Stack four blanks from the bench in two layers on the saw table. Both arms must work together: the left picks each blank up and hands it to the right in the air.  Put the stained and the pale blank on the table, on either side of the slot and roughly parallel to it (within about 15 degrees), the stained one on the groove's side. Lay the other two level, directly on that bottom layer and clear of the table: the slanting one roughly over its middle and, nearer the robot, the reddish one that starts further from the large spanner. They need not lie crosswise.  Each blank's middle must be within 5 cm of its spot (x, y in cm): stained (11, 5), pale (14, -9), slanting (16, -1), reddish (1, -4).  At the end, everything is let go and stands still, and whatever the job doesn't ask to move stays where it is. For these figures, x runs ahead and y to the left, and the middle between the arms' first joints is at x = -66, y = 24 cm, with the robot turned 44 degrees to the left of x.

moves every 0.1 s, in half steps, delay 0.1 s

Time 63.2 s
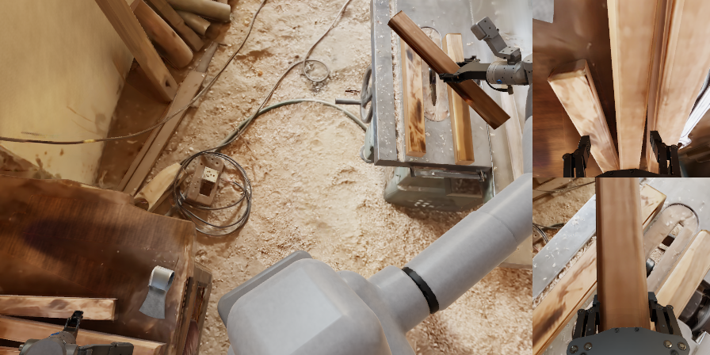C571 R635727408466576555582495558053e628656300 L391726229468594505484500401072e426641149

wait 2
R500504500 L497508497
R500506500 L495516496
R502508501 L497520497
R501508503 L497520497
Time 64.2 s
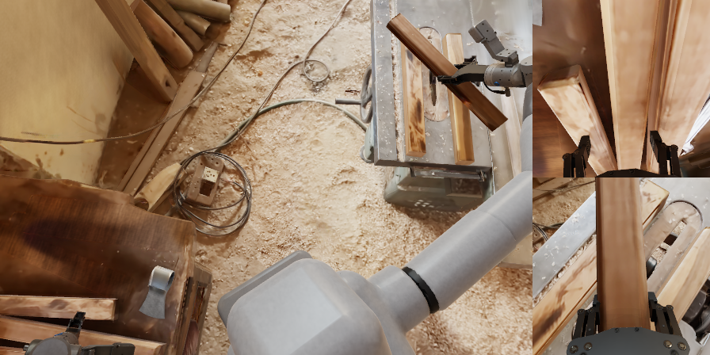C571 R635730408466576554582496558053e627657301 L390731229467594505484500401072e425641150

R504508501e501514498 L501512498e498490506
R504508501e501514498 L501506496e501488503
R503510499 L500502496
R506512496
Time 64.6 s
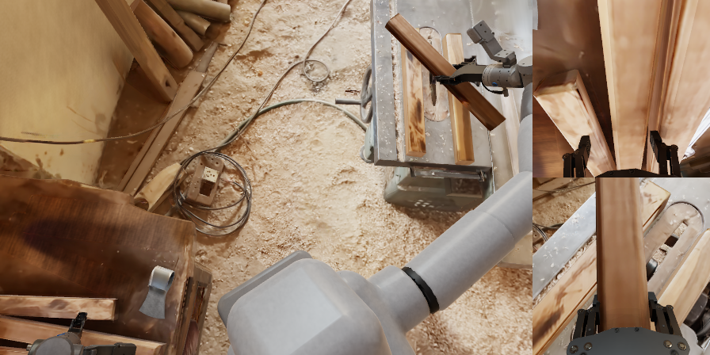C571 R635731408465576555581495558053e627658302 L390733228468594505484500401072e425641150

R504510500 L500502500
R504508501 L500504500
R504510501 L500504500
R502510501 L500504500
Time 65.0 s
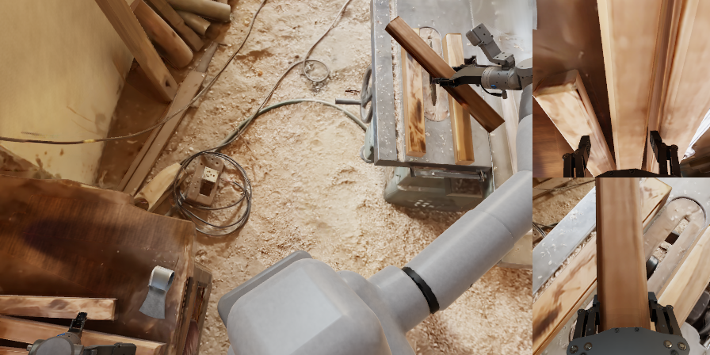C571 R635733408465576555581496558053e627658302 L390733228467594505484500401072e425641150

R503510499 L500508500
R503508499 L500512500
R502506501 L501508498
R502504501 L500506500
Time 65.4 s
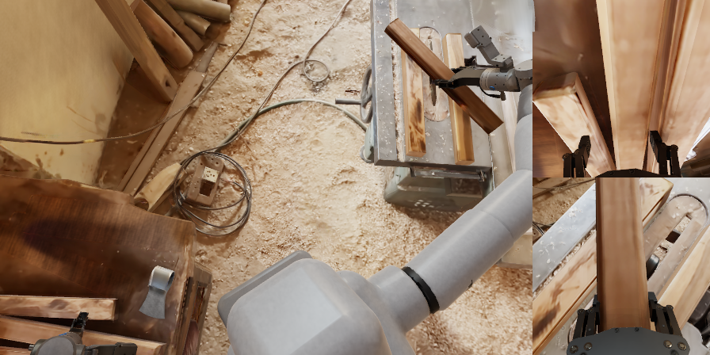C571 R635735408466577554581496558053e626659303 L390734228467594505484500401072e424641151

R504504501 L500508500
R502506501 L500510500
R502504501 L500508500
R502506501 L500504500
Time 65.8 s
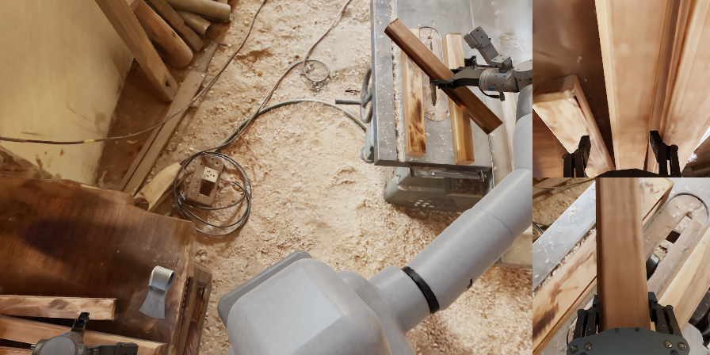C571 R635735408466577554582495558053e626659303 L389736228467594505484500401072e424641151

R502508501 L502502501
R503506499
R504506500 L501502503
R502506501 L502502505
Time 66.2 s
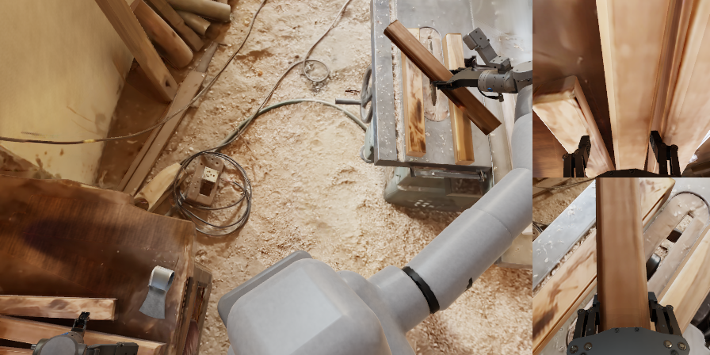C571 R635737408466576554581496558053e626659304 L390736228468594505484500401072e423641151

R502508501 L500500504500502500490
R504508501 L499498504500502500490
R504506500 L499498502500500500493
R504506500 L501498503502500501487
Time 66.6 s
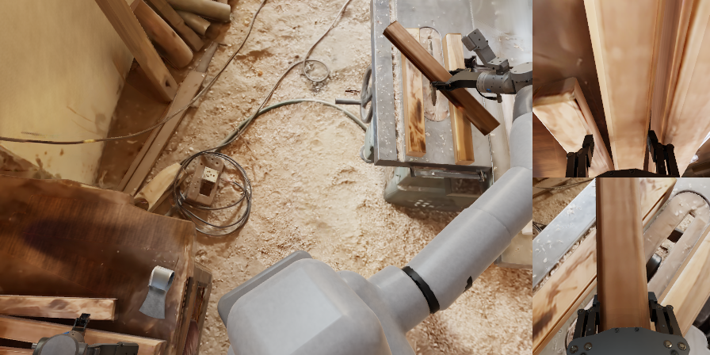C571 R635738408466576555581496558053e625660304 L390736228468595505484499401063e423642152

R503508499 L501498503502500501488
R504506500 L501498503500502500493
R504502501
hold
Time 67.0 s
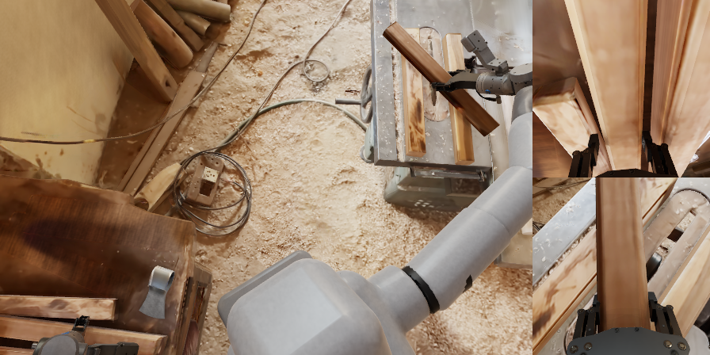C571 R635739408466576555581495558053e625660305 L390736228468594505483499401052e423642151

Re504508495
Re504508495
R503502497
R505502498
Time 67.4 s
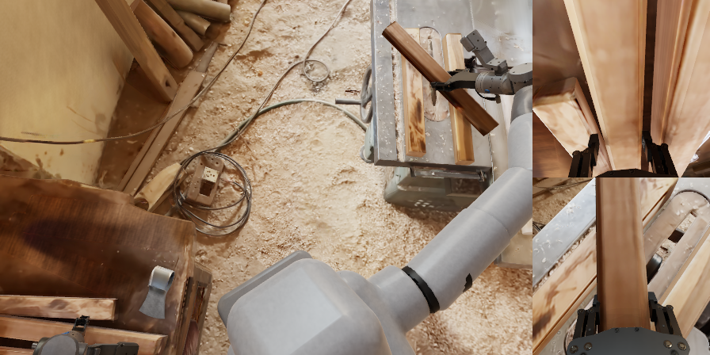C571 R635739408465576555581495558053e625661305 L390736228468594505483499401052e423642151

R503502499
hold
hold
hold
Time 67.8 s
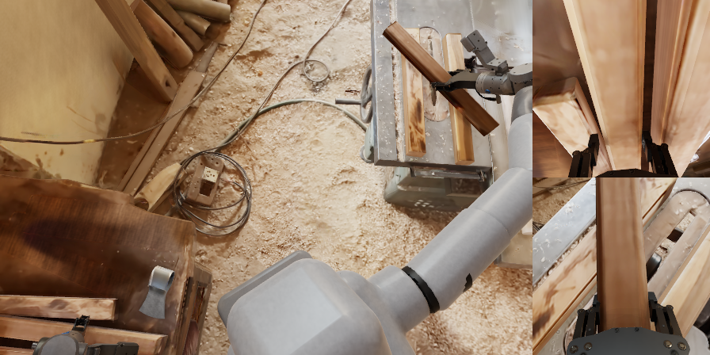C571 R635739408466576555581495558053e625661304 L390736229468594505483499401052e423642152

hold
L500502500501496498500
L500502500501492498500
L500508500
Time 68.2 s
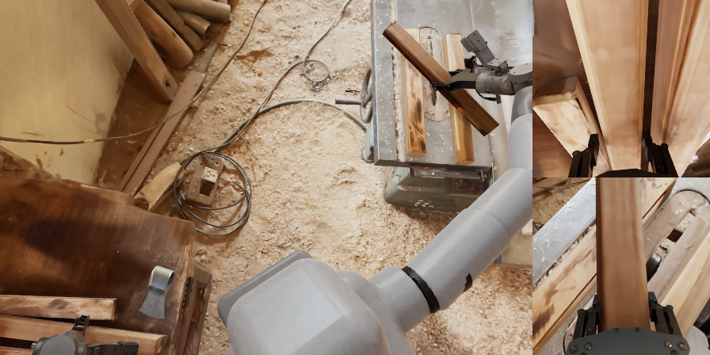C571 R635739408466576555581495558053e625661304 L390736229468595505485500401052e423642152

L500514500
L500516500
L503514499
R501500498500500500520 L503510497500498500460
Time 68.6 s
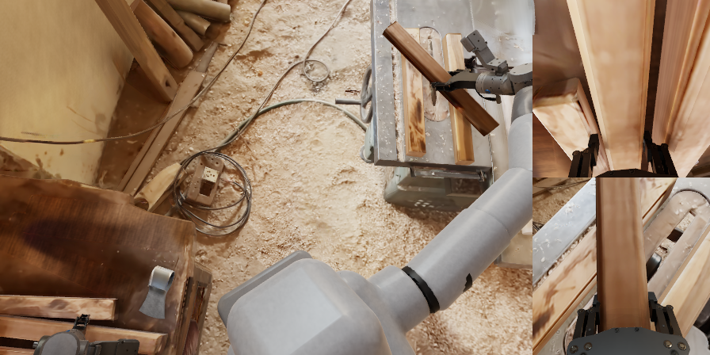C571 R635739408466576555581495558053e625661304 L389738229468594505486500401052e422643152

R501500498500500500520 L503506497500500500460
R502500501500500500517 L504504500501500498460
L504504500499500497460
L503504499499500497460
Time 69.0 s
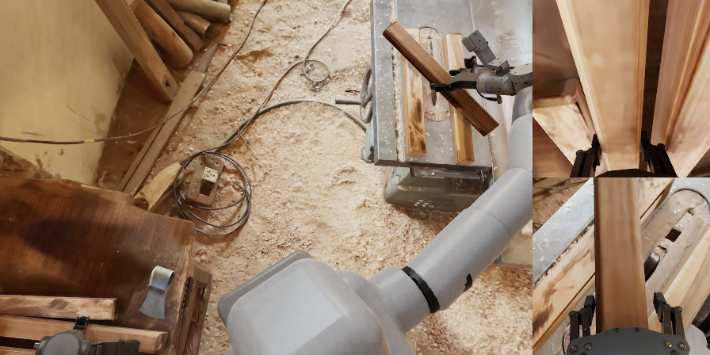C571 R636739408466576555582495557071e625661304 L389738229467594505486500401044e422643152

L503504499
L504504500
R498496499 L504498500
R498490499 L503490499
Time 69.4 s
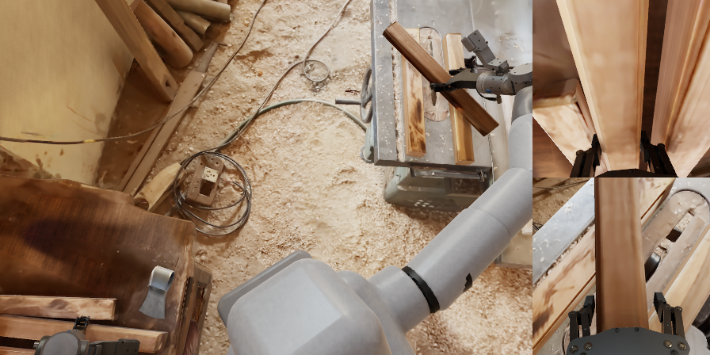C571 R635739408466576555582495558071e625661304 L389738229467594504486500401044e422643152

R500478500 L503472499
R501468503 L497456501
R499454504 L492436503
R497444503 L493422501
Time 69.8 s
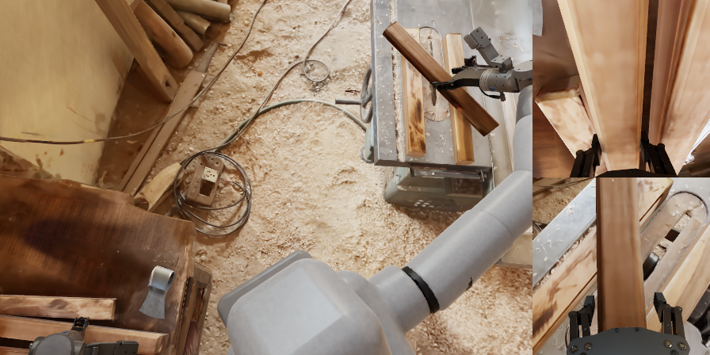C571 R636735408466577554581495558071e627660302 L391733228470595504486499401044e424641151

R495436507 L498416510e519480490
R495434507 L506416517e510484497
R495434507 L511418520
R496434505 L511418520
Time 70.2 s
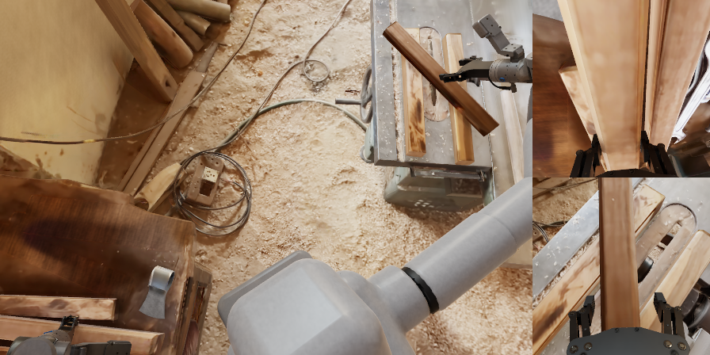C571 R636724408467577554581495558071e629658299 L393717230470595503486499401044e427638149

R496458505 L504448517e509470506
R496482505 L493482501
L495498496
L496496499
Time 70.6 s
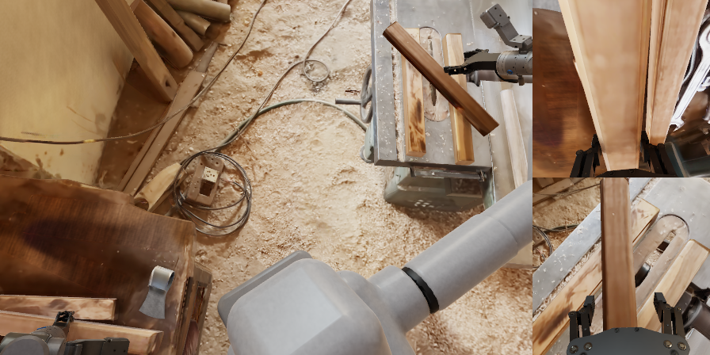C571 R635717408466576555581495558071e630658297 L394709233469595504486500401044e427635150

L496498499
L496498499
L496498499
hold
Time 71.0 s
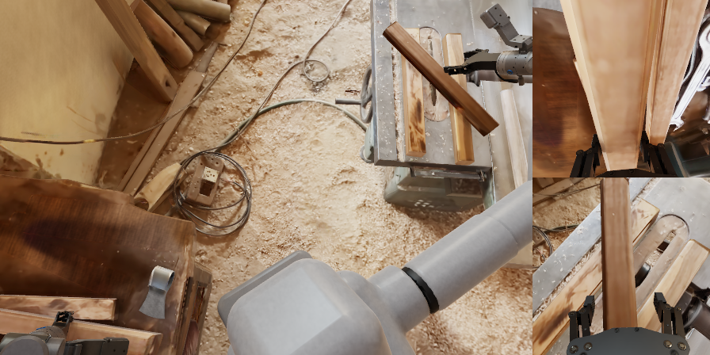C571 R635717408466576555582495558071e630658297 L394709233469595504486500401044e427635150

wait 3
R488500502500496500500e499498504
R452496507501486498500e495498507
R399492511503472499500e494498510
R347486510504460500500e490496515
R311488497503450497500e486498518
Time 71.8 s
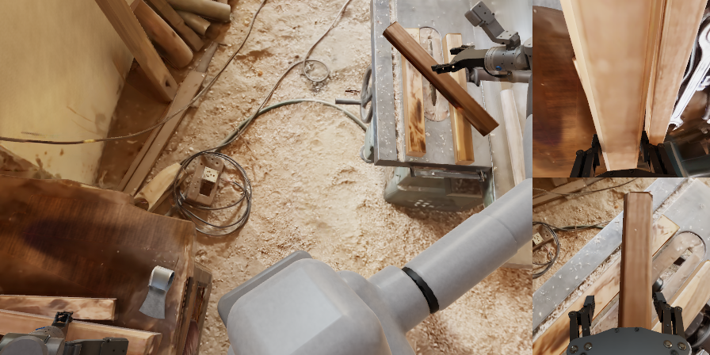C571 R621716409459576551573494568071e629658299 L394708232468595504486500401044e427635150

R278484477505440498500e482500523
R254484452507430499500e481504525
R247484422509426499500e479508526
R248482392510424502500e479512526
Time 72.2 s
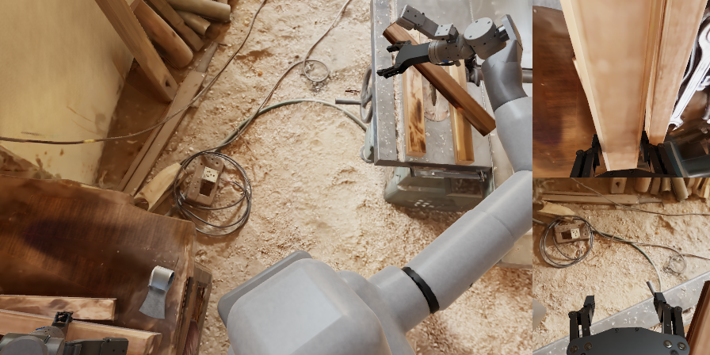C571 R576711403442575532536488592071e626658303 L394708232468595504486500401044e427635150

R260480362512420503500e477514525
R282478339514420502500e477518525
R310476324516424504500e478520521
R341474317517430507500e479522520
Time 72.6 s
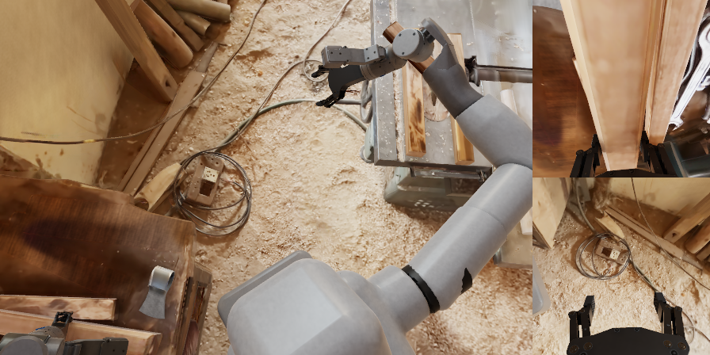C571 R528706375431572503482478596071e621660308 L394708232468595504486500401044e427635150

R374474320519434507500e481524516
R406476333519442507500e481526514
R432480354517450507500e485524511
R454484378512460507500e488520508
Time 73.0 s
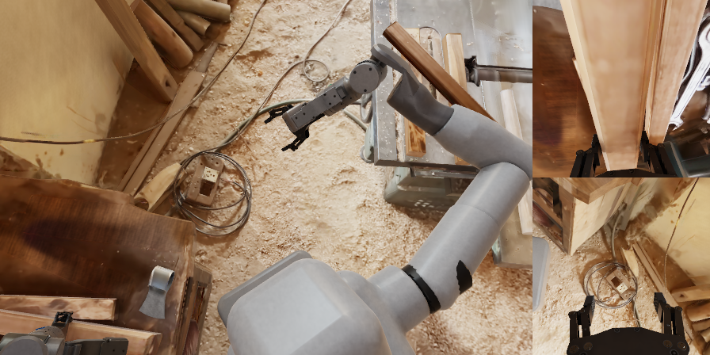C571 R504700340431570482444464575071e618665311 L394708232468595504486500401044e427635150

R471488411509472506500e491516505
R485494446506484502500e494510504
R494498478502492501500e497504501
R498502495
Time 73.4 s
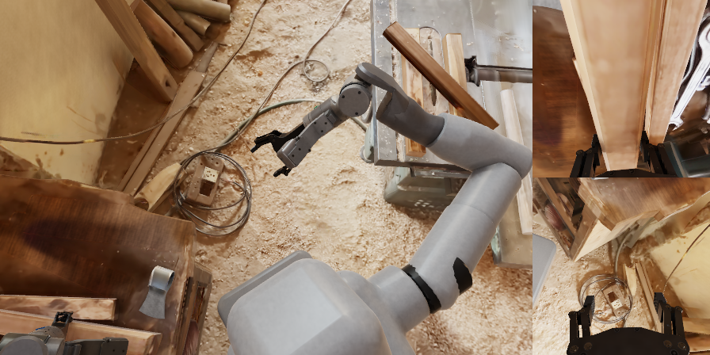C571 R499698325433569474433458561071e616668312 L394708232468595504486500401044e427635150

R498502499
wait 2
L500502504502502501490e498502499
L502506516504506500490e491514501
L509512532507512494490e481530503
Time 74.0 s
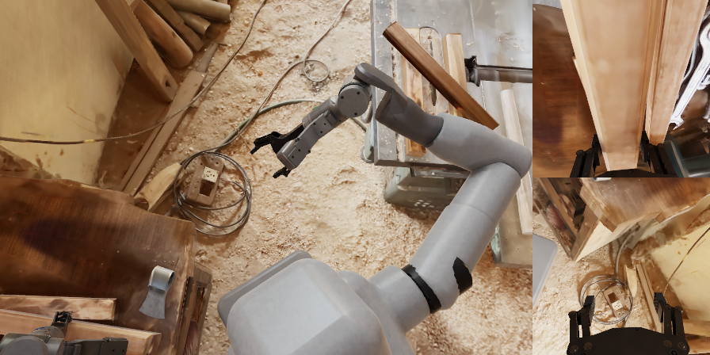C571 R499698324433569474433458561071e616668312 L394709233468595505485500401044e427636150

L516518552510518491490e470544510
L520520568515524491490e464554515
L530522586517530490490e459564522
L538520599519536490490e453572535
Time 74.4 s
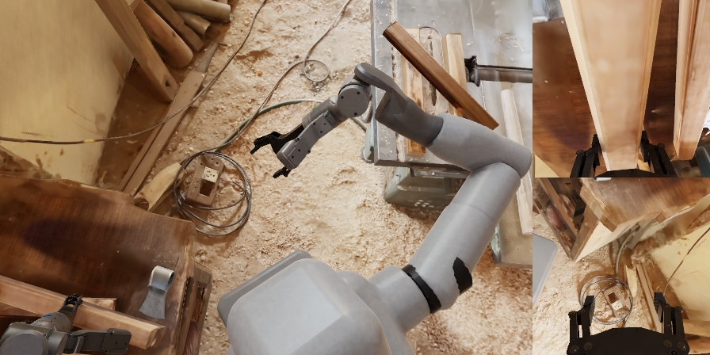C571 R499698324433569474433458561071e616668312 L397712244474595517471509405044e421645153

L552518612519542490490e450576549
L566512624518548492490e447576567
L582506632519554495490e449572583
L596498636519558497490e454562598
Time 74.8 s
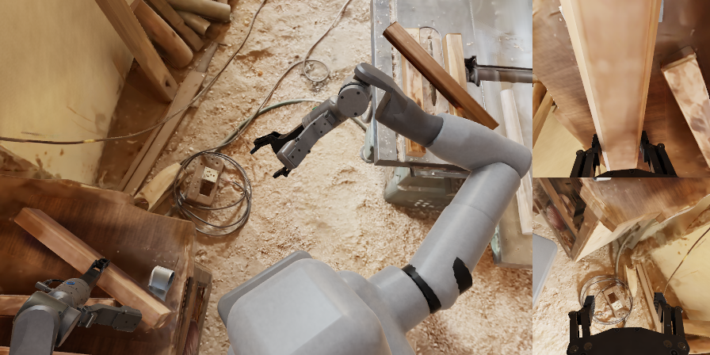C571 R499698324433569474433458561071e616668312 L407716267487593535444522420044e411660165

L610492633516562502490e458554615
L624484630514566508490e466540627
L637478620513570512490e477522637
L642474607512570518490e489506640
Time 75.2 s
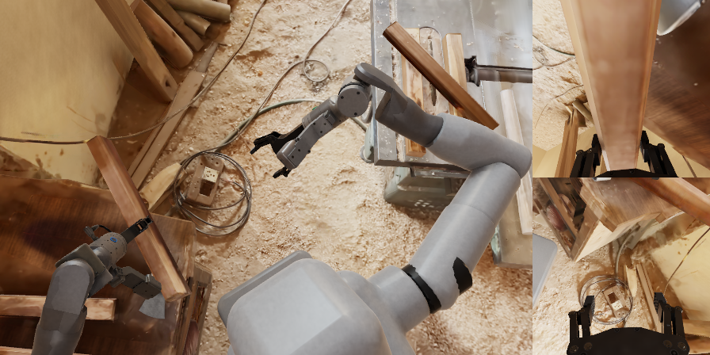C571 R499698324433569474433458561071e616668312 L429715294503589546414525456044e403670188

L645474591510570523490e501490641
L642476575508568529490e513474639
L636480559507566535490e524462633
L625486544506562539490e535454622
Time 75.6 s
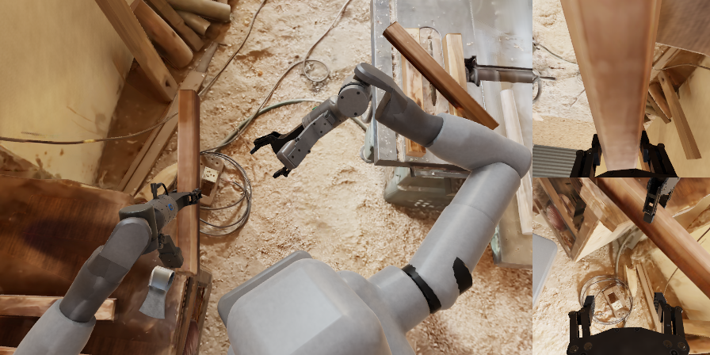C571 R499698324433569474433458561071e616668312 L457711312509587549400508505044e404668216

L612490532504556538490e544448610
L594494525503552540490e550444596
L577496518503546540490e551444581
L561498514504538538490e552448568
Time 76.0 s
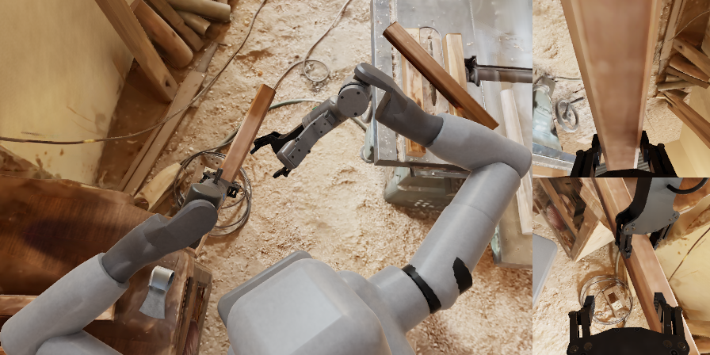C571 R499698324433569474433458561071e616668312 L479709319504588548412480543044e412658238

L548500511504532534490e549454554
L536500506503524529490e542462541
L524500505502516522490e533472531
L514498503501510513490e519482516
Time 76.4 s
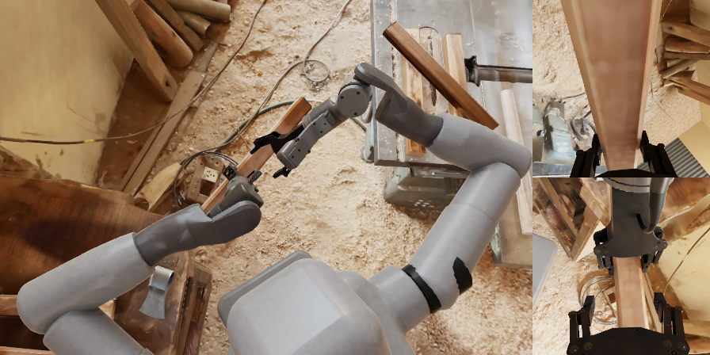C571 R499698324433569474433458561071e616668312 L488710320495586550429461559044e421650248

L504498501501504507490e507492505
hold
hold
hold
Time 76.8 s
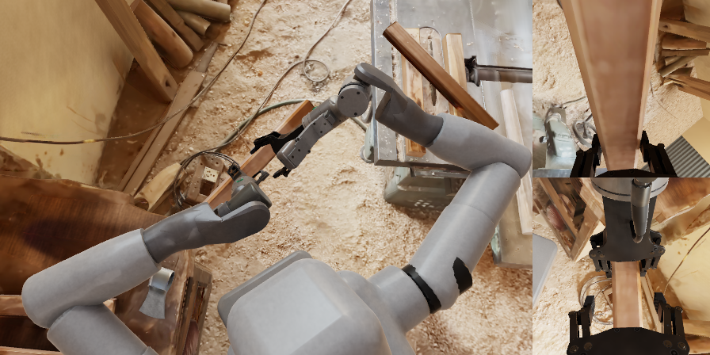C571 R499698324433569474433458561071e616668312 L488710321492586551433458561044e423648250

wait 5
L509476493
L518452483
L520436487
L519434486503500499490e521406474
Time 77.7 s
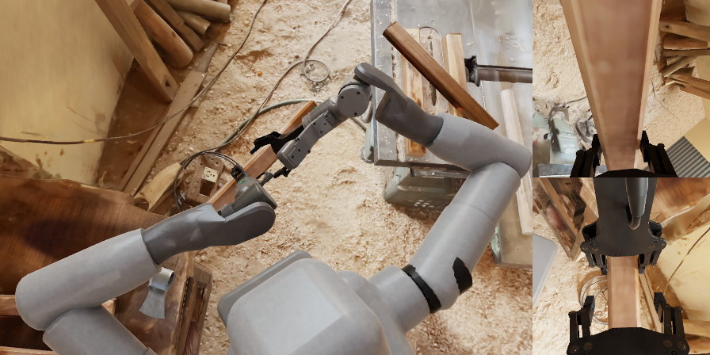C571 R499698324433569474433458561071e616668312 L491704318492587550433459562044e425642249

L511458494e515432478
L496482505
hold
hold
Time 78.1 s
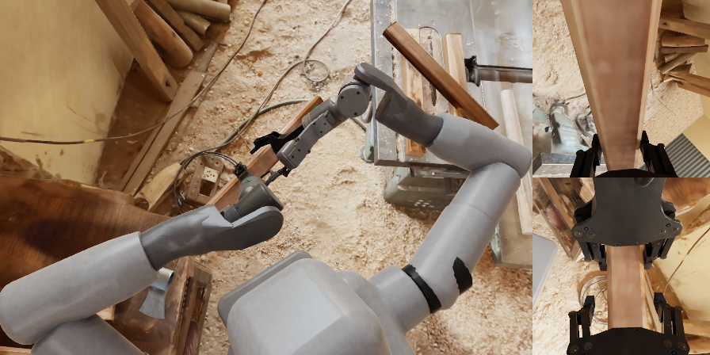C571 R499698324433569474433458561071e616668312 L493697316493586551433458561044e427631246

hold
R500500500500500500460
R500500500500500500460
R500500500500500500460
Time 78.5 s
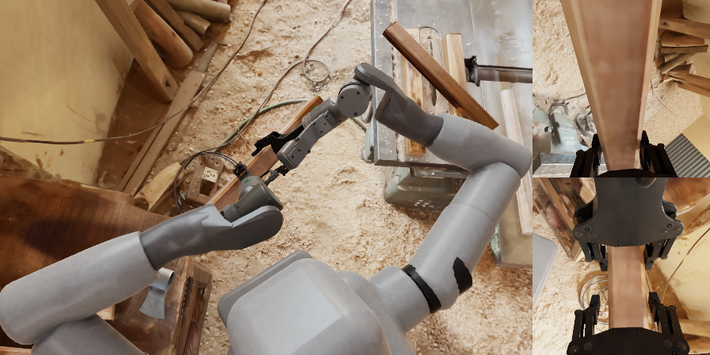C571 R499698324433569474433458561051e616668312 L493697317493586550433458561044e427631246

R503500499500500500460
R503500499500500500460
R503500499500500500460
hold
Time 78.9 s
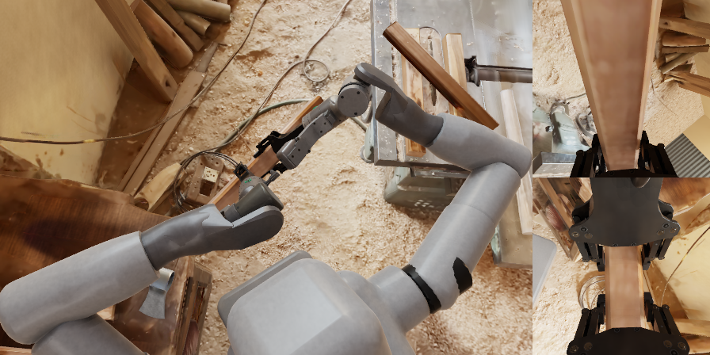C571 R499698324433569474433458561044e616668312 L494697316493586550433459562044e427631246

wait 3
L497500501502498501529
L497500501502498501529
L498500499500500500524
R497496501 L502504494498502499506
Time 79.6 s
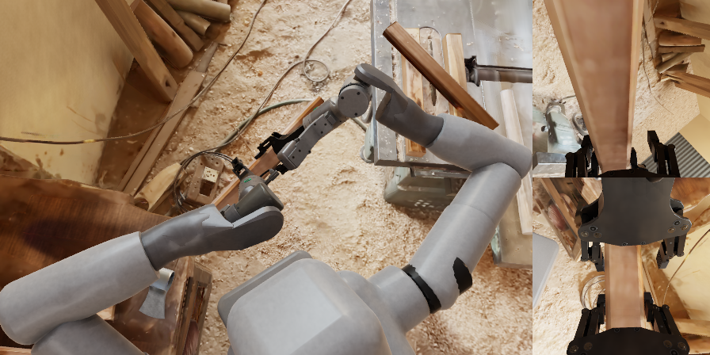C571 R499699324433570473433459561044e616668312 L493697317492585552433457560068e427631246

R497496501 L502504494
R497496501 L504504495
L501502498
L498470473
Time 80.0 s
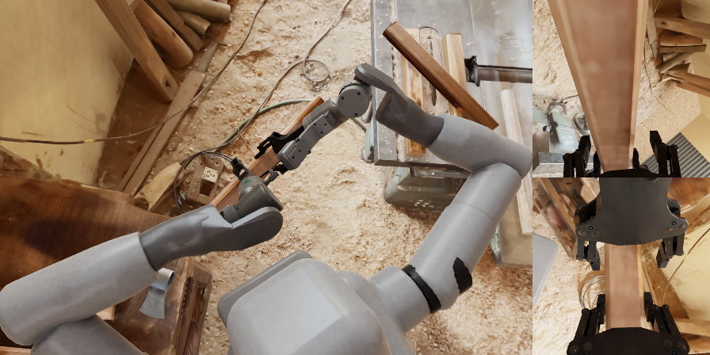C571 R499698324433569474433458561044e616668312 L493697317493585551433458561071e427630245

L493440448
L483418439
L477420435e492426406
L485450464e499450437
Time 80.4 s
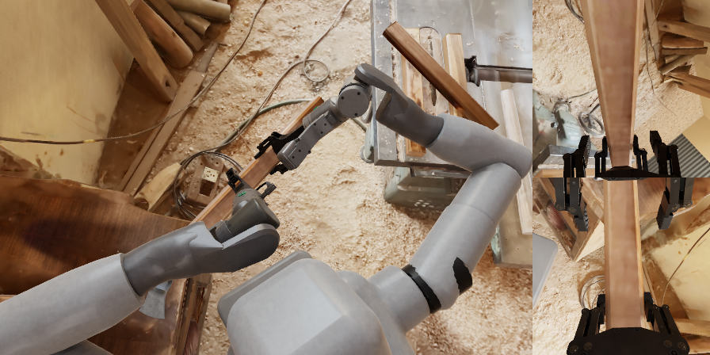C571 R499698324433569474433458561044e616668312 L491686305494586550432460562071e425622237

L490480492
hold
hold
hold
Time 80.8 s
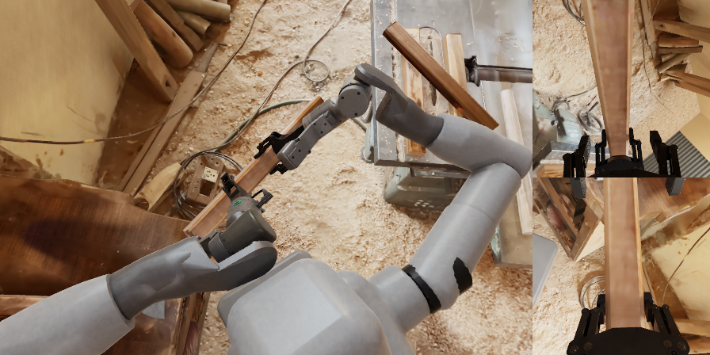C571 R499698324433569474433458561044e617667312 L490682303493586551433458561071e425617230

R509506510496504500490e507498494
R533524537486518497490e523490481
R571552576473538493490e544480462
R614574613463558491490e560468442
R664588639459576490490e567458426
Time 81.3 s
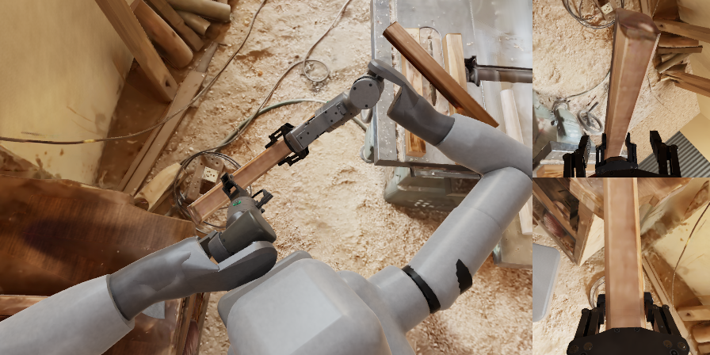C571 R508704335429566477446469578044e622664306 L490682303493586551433458561071e425617230

R718594650461592491490e568450411
R771588646467602491490e563442398
R680552579483560493490e534464438
R705546559486562492490e525460437
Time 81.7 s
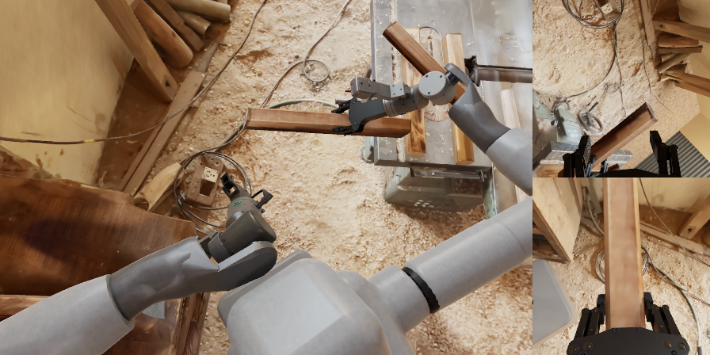C571 R551720364426567507504493600044e635655289 L490682303493586551433458561071e425617229

R777538556487584495490e527448416
R732534546493564486490e519460437
R710514509495554491490e510466444
R732500492498564495490e509460435
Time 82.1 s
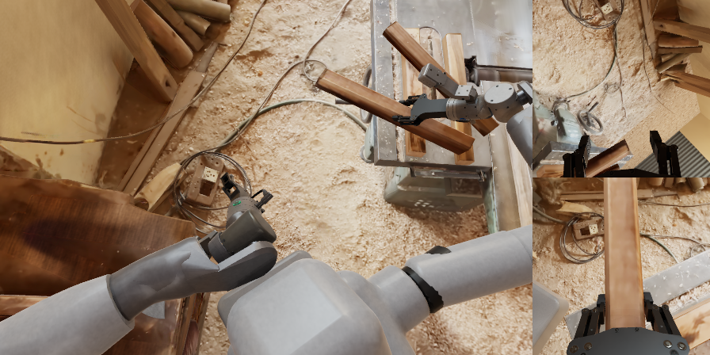C571 R594725374438571535548498588044e639647276 L490682303493586551433458561071e425617229

R773496487500568483490e504456431
R659492476499538491490e501474460
R552498484499512497490e500490485
R509502493
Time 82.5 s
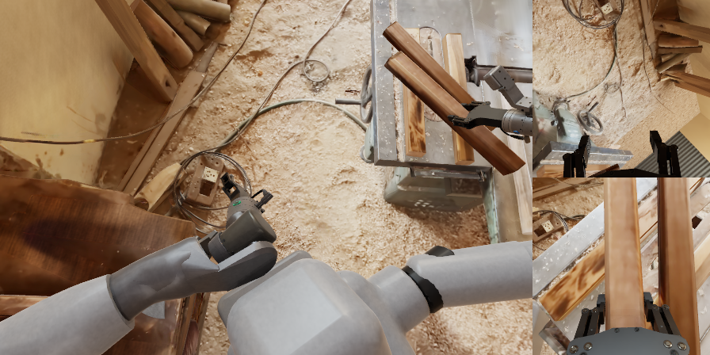C571 R634724372459574554576494565044e640641267 L490682303493586551433458561071e425617229

R502502494
R502502494
R501500496
R501500496
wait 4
R500508500
R500518500
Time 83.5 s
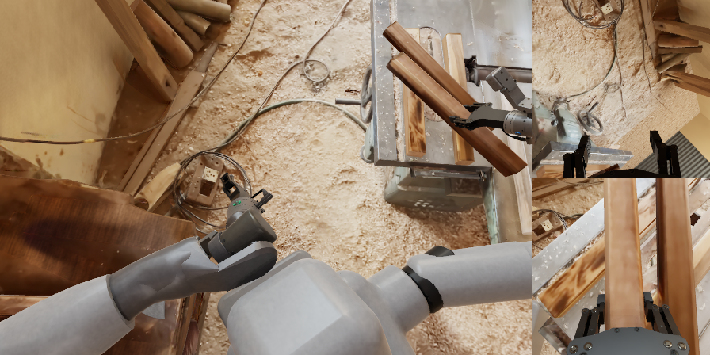C571 R634724371459574554576495565044e640641267 L490682303493586551433458561071e425617229

R500522500
R499522502
R501520503
R501520503
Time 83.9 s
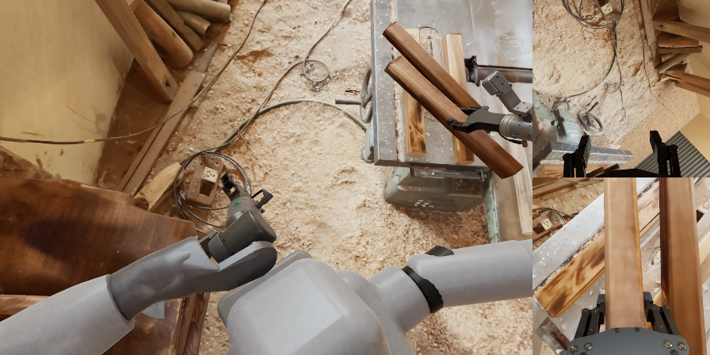C571 R634729371459574553576495565044e640642268 L490682303493586551433458561071e425617229

R501520503
R501520503
R499516502
R501510503
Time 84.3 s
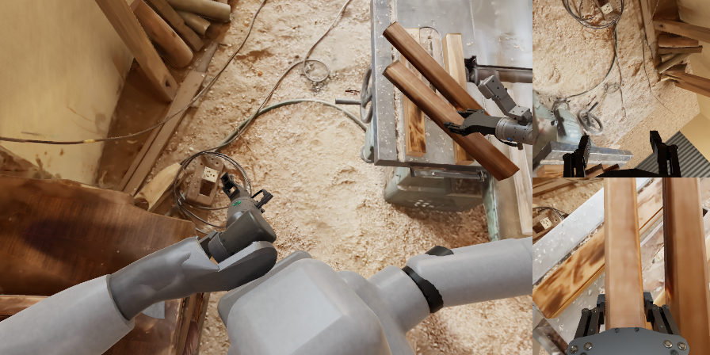C571 R634732371459574553576495565044e640643270 L490682303493586551433458561071e425617229

R502506501500500500529
R502506501501500498529
R500506500501500498524
R500508496498500499507
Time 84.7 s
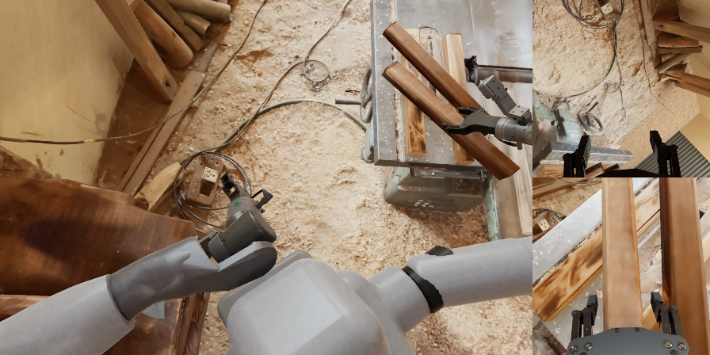C571 R634732372459573555576494565067e640643270 L490682303493586551433458561071e425617229

R500508496
R500506496
R499504497
R499466497
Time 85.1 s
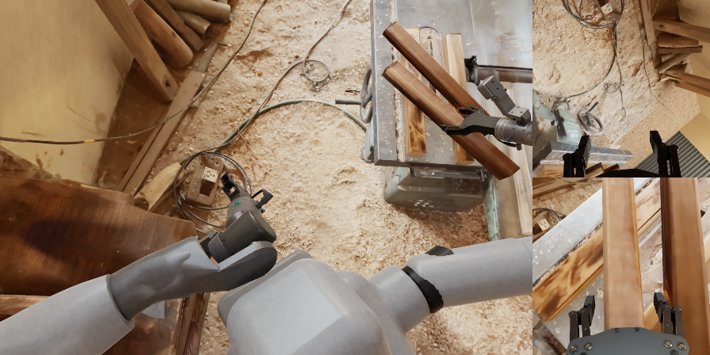C571 R634733372459573555576494565071e640643269 L490682303493586551433458561071e425617229

R501426498
R503400503
R501400503
R499440502
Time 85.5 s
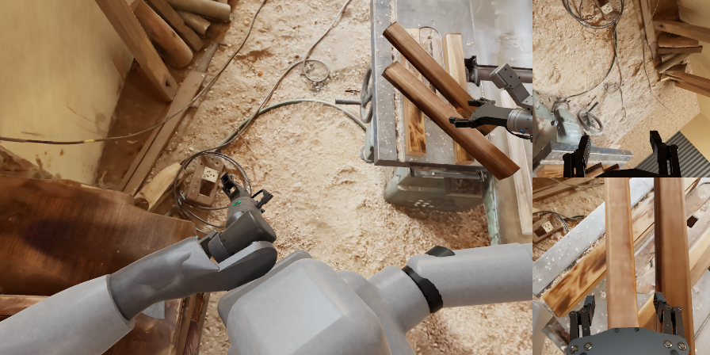C571 R634718371459574554576495565071e640640265 L490682303493586551433458561071e425617229

R502482501
hold
hold
hold
